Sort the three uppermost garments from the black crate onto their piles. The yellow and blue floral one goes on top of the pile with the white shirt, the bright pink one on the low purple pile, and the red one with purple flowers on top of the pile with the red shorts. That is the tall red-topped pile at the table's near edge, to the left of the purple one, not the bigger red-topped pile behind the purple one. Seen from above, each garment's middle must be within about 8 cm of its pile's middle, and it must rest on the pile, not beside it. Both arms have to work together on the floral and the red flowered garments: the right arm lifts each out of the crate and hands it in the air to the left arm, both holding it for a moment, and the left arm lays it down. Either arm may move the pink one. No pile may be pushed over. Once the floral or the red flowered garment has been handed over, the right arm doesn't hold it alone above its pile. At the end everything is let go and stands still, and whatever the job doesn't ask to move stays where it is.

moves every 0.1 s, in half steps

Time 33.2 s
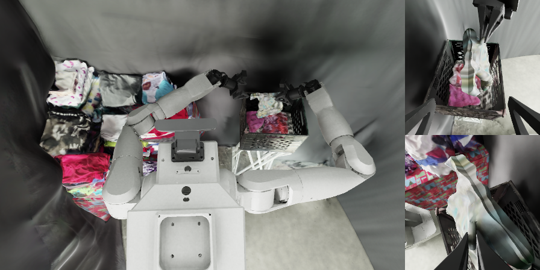C562 R606765447438574525540503591009e649714326 L565755453586550504504500400089e432741386

R492458506509492506491
R495464506509494506491
R498470507506498505491
R499474506
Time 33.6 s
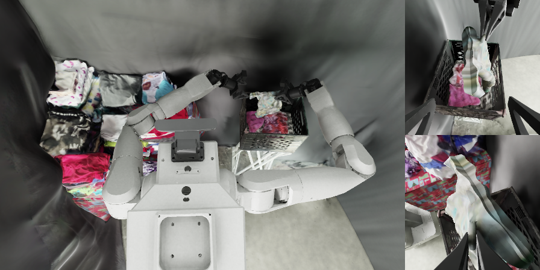C562 R604763447435572524538502593009e649713326 L565755453586550504504500400089e432741386

R502476506
R502476506
R500476507
R500478507
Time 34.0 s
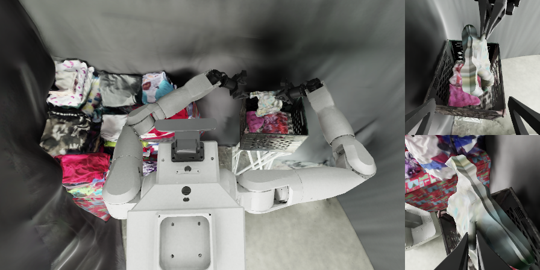C562 R605762448435572525538502593009e649713326 L565755453586550504504500400089e432741386

R502482506
R501490502
R498496501
hold
